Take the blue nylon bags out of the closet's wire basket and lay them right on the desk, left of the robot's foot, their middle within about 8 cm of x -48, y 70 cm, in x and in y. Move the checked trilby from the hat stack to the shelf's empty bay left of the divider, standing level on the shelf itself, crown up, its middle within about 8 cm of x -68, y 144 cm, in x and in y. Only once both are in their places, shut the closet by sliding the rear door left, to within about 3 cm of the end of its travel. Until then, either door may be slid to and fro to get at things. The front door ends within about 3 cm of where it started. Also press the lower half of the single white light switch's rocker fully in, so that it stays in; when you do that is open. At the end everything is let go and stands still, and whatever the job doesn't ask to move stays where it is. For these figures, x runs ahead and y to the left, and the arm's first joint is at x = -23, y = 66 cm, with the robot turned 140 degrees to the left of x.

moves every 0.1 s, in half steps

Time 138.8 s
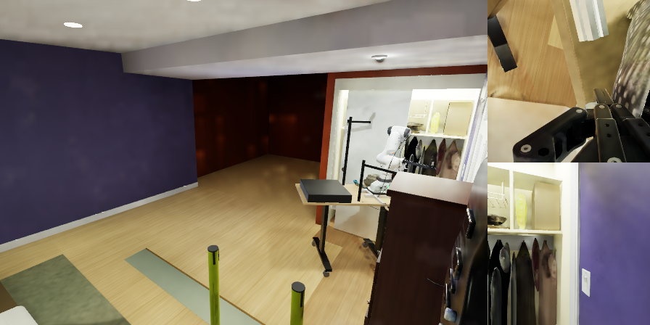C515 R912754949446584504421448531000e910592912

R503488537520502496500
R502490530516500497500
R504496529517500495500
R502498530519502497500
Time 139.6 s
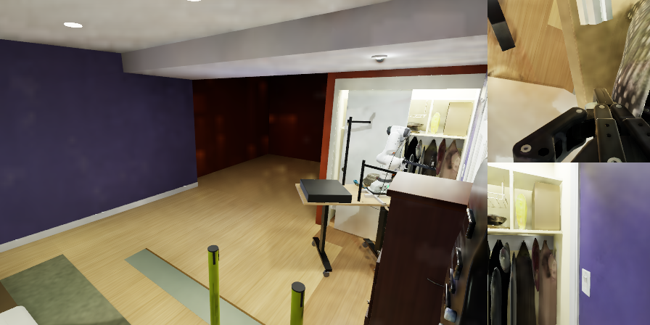C515 R912754952450585514419448526000e908592912

R503494521507500502500
R503494521507500502500
R502494520
R503494519
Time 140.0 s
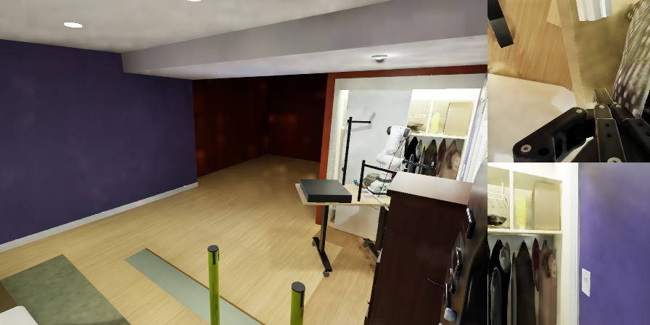C515 R912754953450585515418448525000e908592912

R503496513
R502496509
R500498506
R497498503
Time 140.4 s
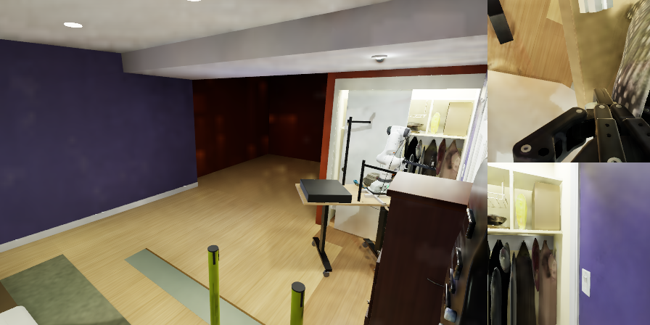C515 R913753955450585516418448524000e908592912

hold
hold
hold
hold
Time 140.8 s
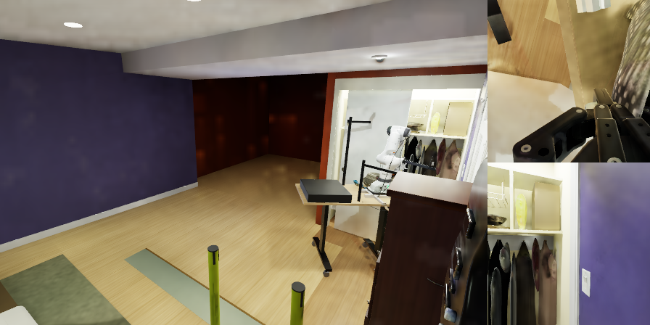C515 R913753955449585517419447524000e908592912

hold
R500510494
R499514490
R499520487
R500524484
R501526483
R502526485
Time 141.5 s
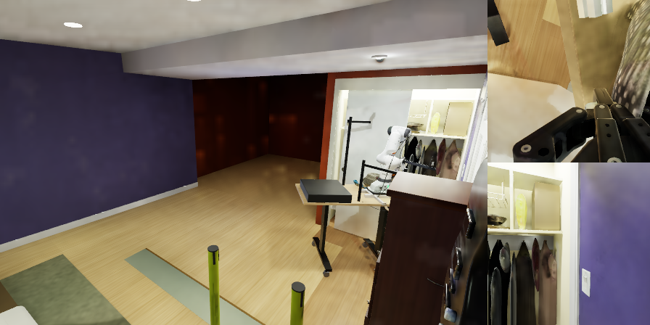C515 R912755954448584517420445524000e910592912

R503526489
R503524492
R505520493
R506516495
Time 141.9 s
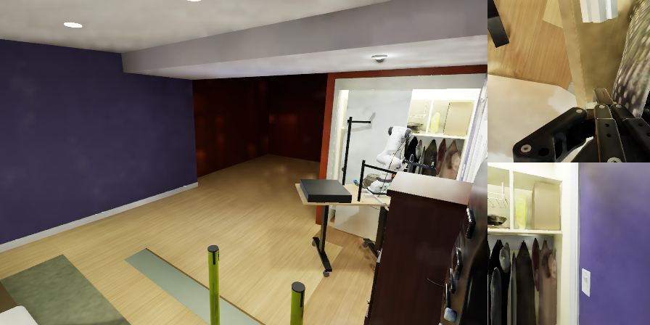C515 R912756953448584517420445524000e912593913

R507514496
R509512498
R506510498
R503508497
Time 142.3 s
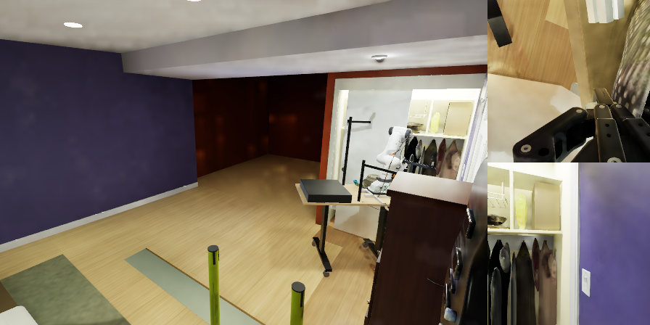C515 R912758952449584517419446524000e914594913

R500504500
hold
hold
hold
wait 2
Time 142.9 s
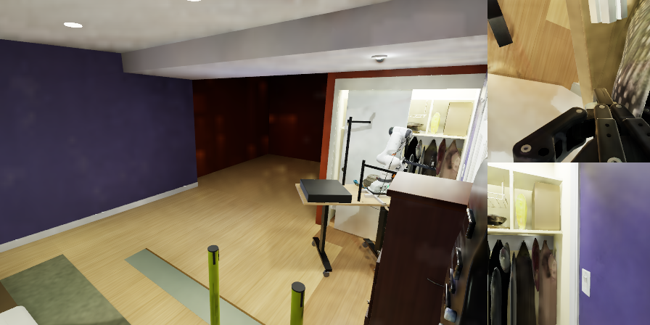C515 R913758952449584517419446524000e914594913

R500498500499500499531
R500498500499500499531
R501498499499500499528
R501498499499500499518
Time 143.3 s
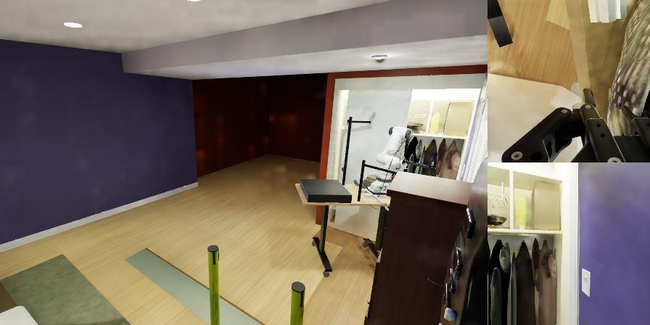C515 R912758953449585516419447524027e914594913

R501498499500500500509
hold
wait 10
R513474494
R528448489
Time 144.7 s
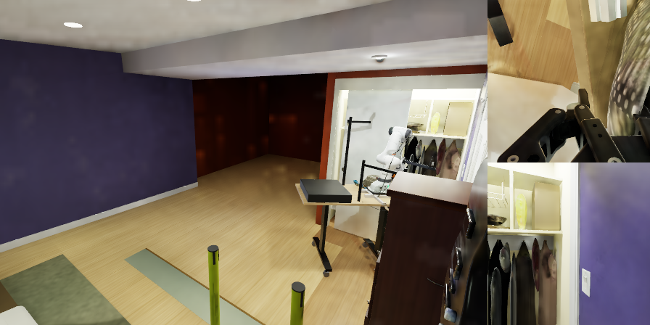C515 R913757952449584517419446524032e912594913

R544426483
R552412480
R539432481
R524456484
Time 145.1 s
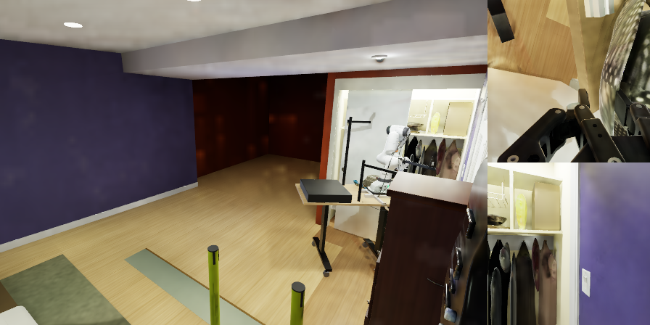C515 R920747952449584518419446523032e904589908

R506482486
R498496486
R494504484
R494504484
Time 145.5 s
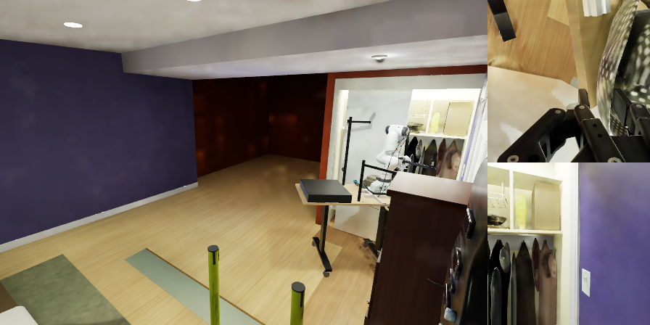C515 R920745951450585517419447523032e901588906

R497504487
R499502493
hold
hold
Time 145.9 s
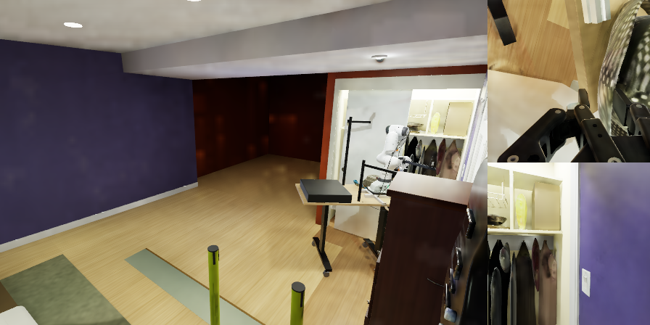C515 R920745950449585516419447524032e901588906

hold
hold
R526462493500500500469
R553424482500502500469
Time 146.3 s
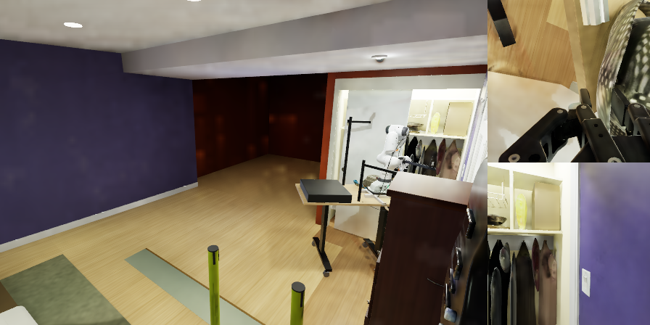C515 R921744949448584515419446524024e900588905

R579386475497512503472
R594364473496524504482
R593356469491534508492
R587356468487542512500
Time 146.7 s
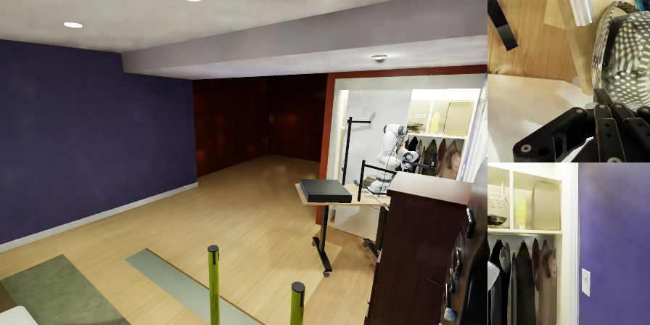C515 R933726944447583518425444536000e890586900

R583360470486546515500
R581364471486548518500
R583364479488548516500
R586362485488546516500
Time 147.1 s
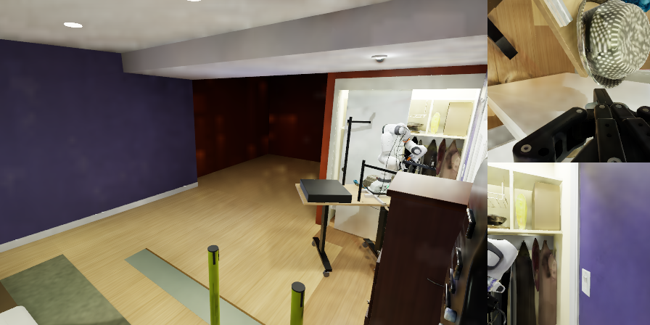C515 R944706938445580525442442557000e884585897

R588362502491542511500
R590360517493540507500
R588362536496536498500
R586364555500532494500
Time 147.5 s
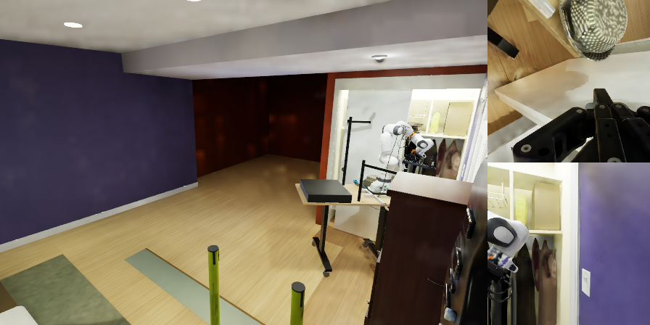C515 R956686939450581531456446571000e883585896

R584364570505530490500
R583364581508528488500
R581364586508526488500
R581364588508526488500
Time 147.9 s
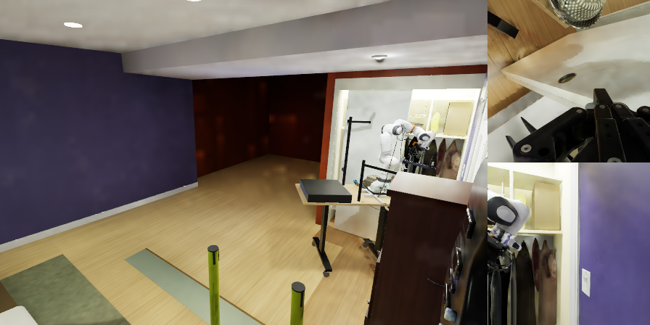C515 R968667947461585536463449578000e881585896

R581364591508524488500
R581364591511524488500
R581364591511524488500
R584366591511524488500
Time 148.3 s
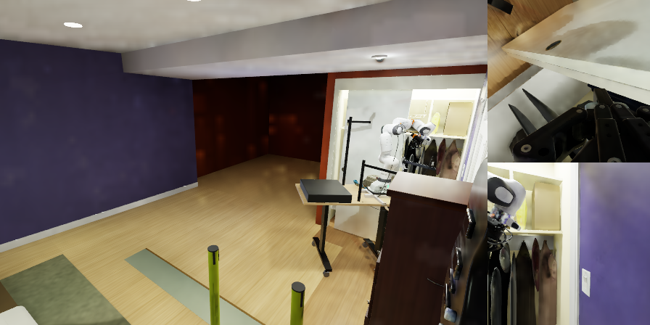C515 R978648956474587541470452583000e881585897

R589368592509524489500
R595370595509522489500
R576410577510514494500
R579410577510514494500
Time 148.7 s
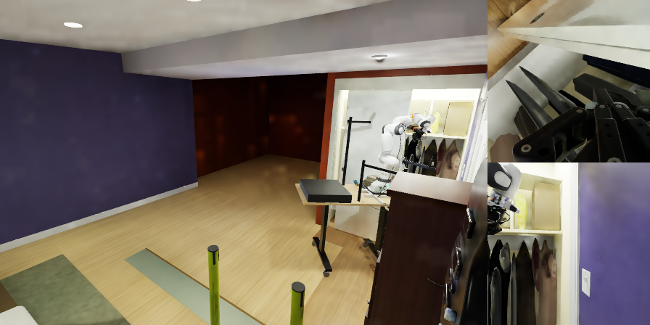C515 R987630965485588544477453585000e886585898

R585406577509518492500
R595388586509520489500
R599376591509522486500
R602376600512522487500
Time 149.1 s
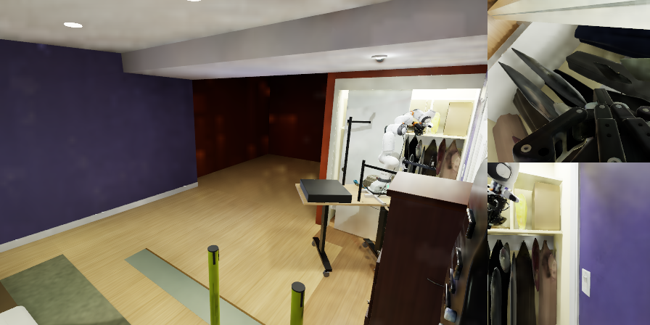C515 R996617973494588547483453586000e892586899

R580414578510514491500
R583420581515514492500
R581436586523512496500
R582440596530512498500
